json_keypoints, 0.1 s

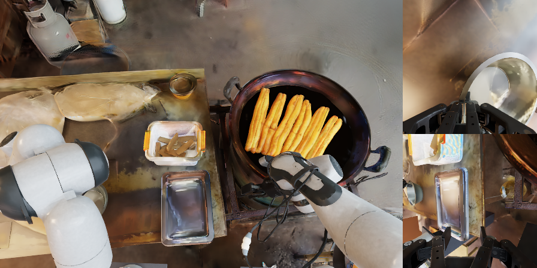R 313 -159 172, -6 62 -79, 7 -78 -62, 56. L 346 535 45, -22 -30 -93, -52 -77 38, 5. Camera 69 -6 1148, 45 2 -89, 3 -100 0
{"right": {"points": [320.3, -232.9, 266.4, 310.7, -129.1, 195.7, 315.9, -188.8, 148.5]}, "left": {"points": [372.6, 572.0, 155.9, 339.5, 525.9, 49.4, 352.6, 545.1, 40.0]}}

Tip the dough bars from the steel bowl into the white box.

{"right": {"points": [320.1, -233.0, 266.5, 310.5, -129.4, 195.6, 315.6, -188.8, 148.8]}, "left": {"points": [374.9, 571.2, 154.6, 343.8, 526.2, 47.3, 354.1, 541.5, 39.8]}}
